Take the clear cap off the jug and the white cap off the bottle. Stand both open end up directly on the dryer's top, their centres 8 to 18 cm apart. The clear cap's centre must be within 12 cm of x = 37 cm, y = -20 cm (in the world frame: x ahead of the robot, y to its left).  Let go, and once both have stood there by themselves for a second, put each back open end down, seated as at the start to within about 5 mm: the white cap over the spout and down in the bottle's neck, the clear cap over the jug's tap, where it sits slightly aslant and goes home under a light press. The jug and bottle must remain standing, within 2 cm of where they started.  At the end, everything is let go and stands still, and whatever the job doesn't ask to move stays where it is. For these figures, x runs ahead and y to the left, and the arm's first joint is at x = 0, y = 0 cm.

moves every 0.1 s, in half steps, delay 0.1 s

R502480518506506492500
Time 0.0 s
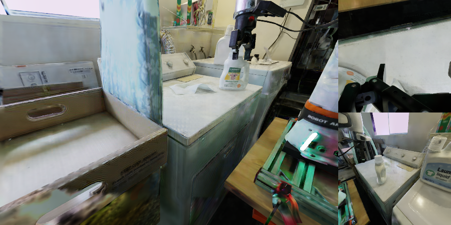C527 R576521404502599483418492443088e651426326

R502460538512512486500
R505440568520520474500
R509430590524526466500
R509430598526530462500
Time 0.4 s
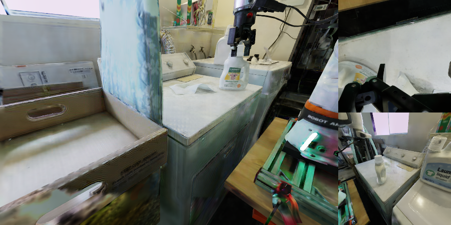C527 R576516409506599490415500447088e649426326

R509436600526532460500
R507456576518526470500
R505458574518526470500
R509456576522528468500
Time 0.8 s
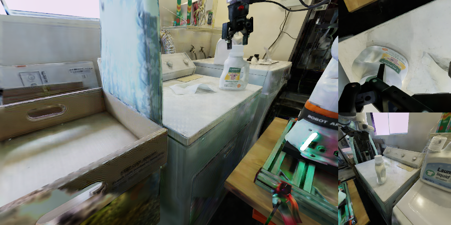C527 R578508423522598501410521462088e639422331

R509450584528532464500
R507448586532532462500
R507450588534534464500
R507452588534534464500
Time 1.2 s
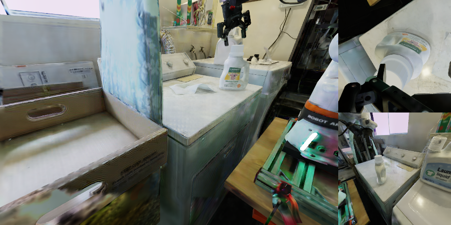C527 R579503433537592511410538478088e632421336

R507456588534534466500
R507458588536534468500
R507460586538532468500
R507460586540532470500
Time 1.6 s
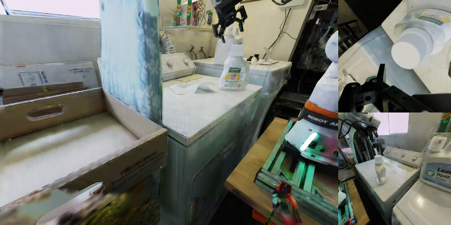C527 R581498445553582521416554500088e625420344

R505462584542530472500
R505464584542530472500
R507466584544528474500
R507466584546528476500
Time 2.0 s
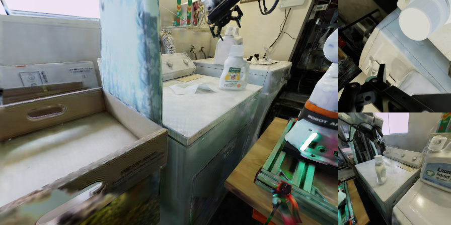C527 R583493458569566530427564526088e618420355

R507468584548526478500
R507468584548524478500
R505470584550520480500
R505472584550520482500
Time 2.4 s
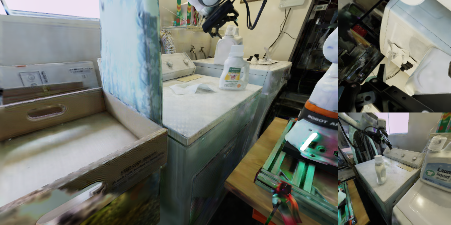C527 R585489470579550536438562549088e612423365

R505474584552516481500
R507474584554514483500
R507476586554512485500
R509476586556510487500
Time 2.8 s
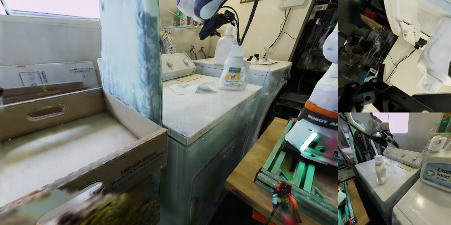C527 R586487481584534542446552566088e608425373

R511476588556506487500
R511476590556502487500
R513476592556500489500
R513474592556496491500
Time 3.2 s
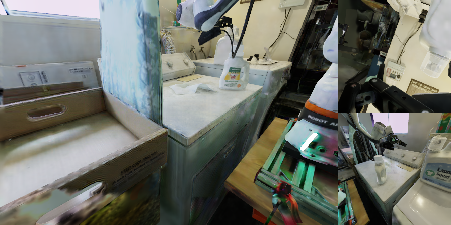C527 R588485494586517549449535578088e605429381

R513474594556494491500
R513474596554490493500
R507480574540492496500
R507484570534492496500
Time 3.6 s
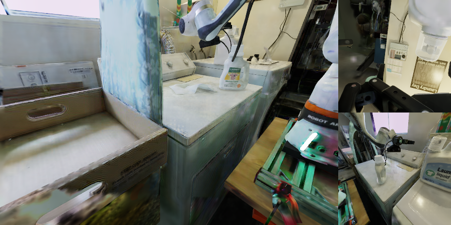C527 R592482507584499554447515583088e603433387

R507484568530490498500
R509484566528488498500
R509486562526490498500
R511488554520490500500
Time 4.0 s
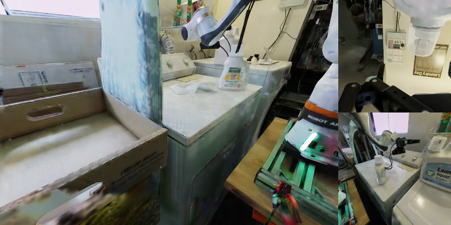C527 R594481515582489557443504582088e602436391

R508490546516492500500
R508492540512492500500
R508490534512494500500
R508492532510494500500
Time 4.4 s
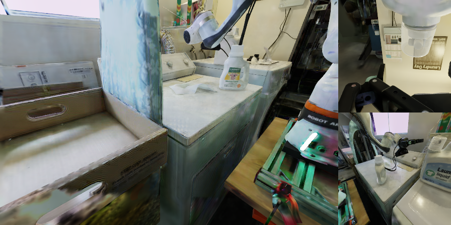C527 R596480520580484558441498581088e602437393

R506492532510494500500
R506492532508494500500
R504492528506494500500
R502494524504496500500
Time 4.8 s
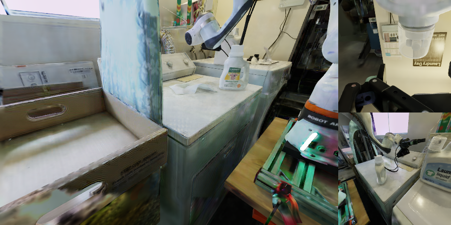C527 R598480523579482559439494579088e602438394

R500494518
R498494516
R498494516
R498494516
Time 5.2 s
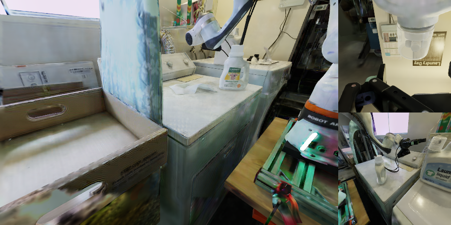C527 R598480523578481559439494579088e603438395

R500494514
R500498510
R500500506
hold
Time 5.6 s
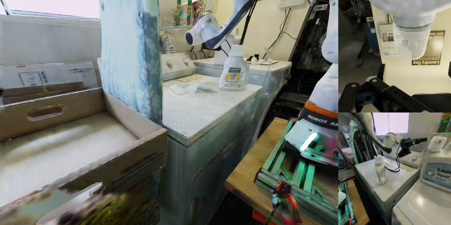C527 R598479525578481560438493578088e603438395

hold
hold
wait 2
R522506516
R544514534
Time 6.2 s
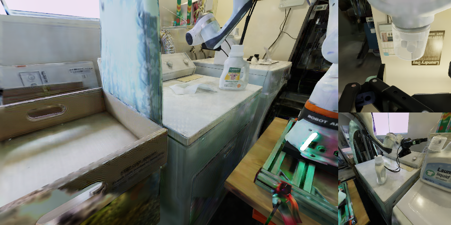C527 R598479526578481560438493578088e603439396

R548516536
R558514545498500502500
R562512549
R546506540
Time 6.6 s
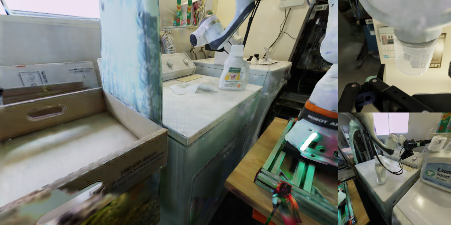C527 R607482532578482560438494578088e605440398

R542502536
R534502532
R522502522
R512502514
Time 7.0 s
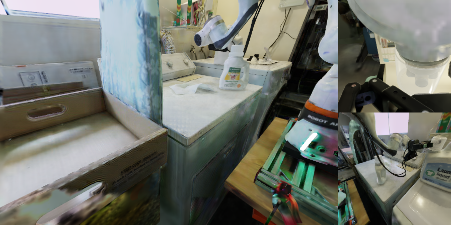C527 R613482537578482560438494578088e606440400

R502502506
hold
hold
hold
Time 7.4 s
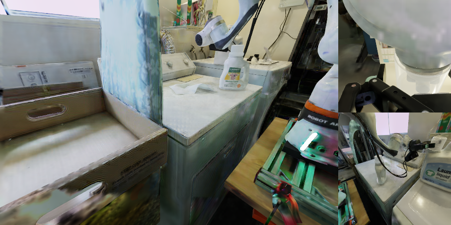C527 R614482538578482560438494578088e607441400

R498500500500500500460
R498500500500500500460
R498500500500500500460
R498500500500500500460
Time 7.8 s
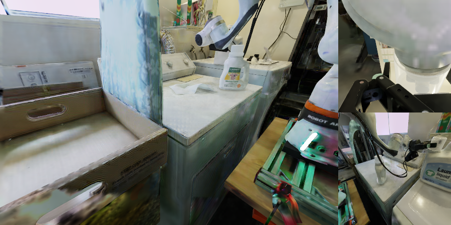C527 R614482538578482560438494578066e607441400

R498500500500500500460
R500500498500500500460
R500500498500500500460
R500500498500500500460
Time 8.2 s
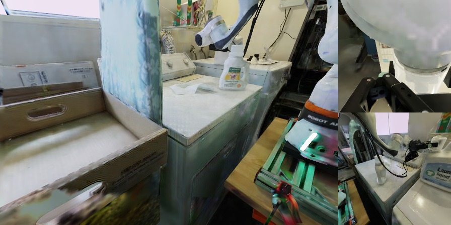C527 R614482538578482560438494578063e607441400

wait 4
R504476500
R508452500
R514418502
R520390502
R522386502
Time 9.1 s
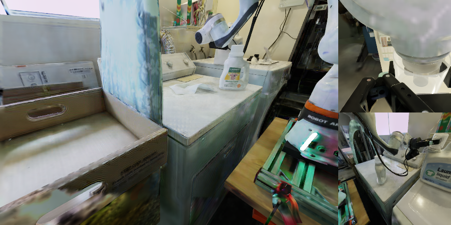C527 R614476539578482560438492578063e607440399

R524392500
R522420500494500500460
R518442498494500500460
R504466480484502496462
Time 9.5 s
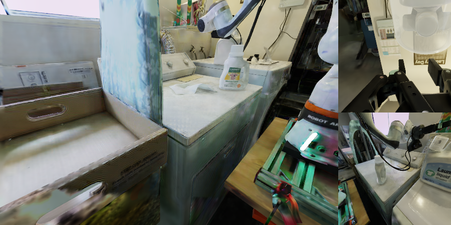C527 R616461539578481560438491578034e609436395

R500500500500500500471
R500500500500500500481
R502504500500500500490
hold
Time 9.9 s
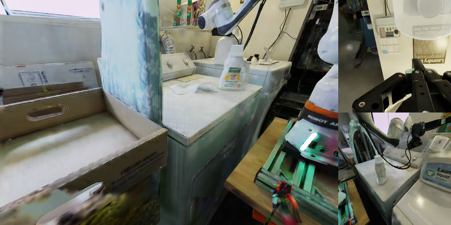C527 R616459539578481560438492578000e610435394

hold
hold
R486508488498500500540
R470518476496500502540
R456536464494500502540
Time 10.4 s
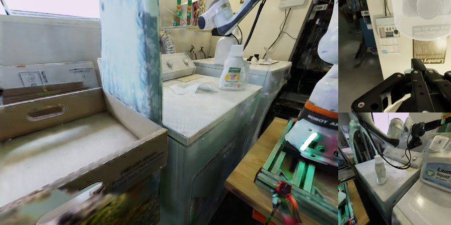C527 R615459539577481560437492578008e609435394

R452552454492502504540
R458566450490506506540
R466572454490506506540
R482554464492506504540
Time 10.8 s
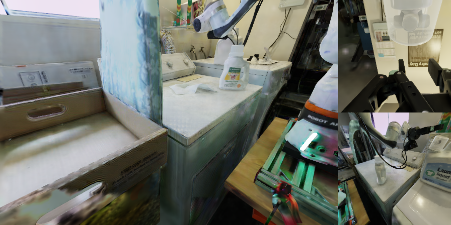C527 R607465536576484563436495576044e607435394

R490552470494506504540
R496548474496508504531
R498548474496508504522
R496542476496508504513
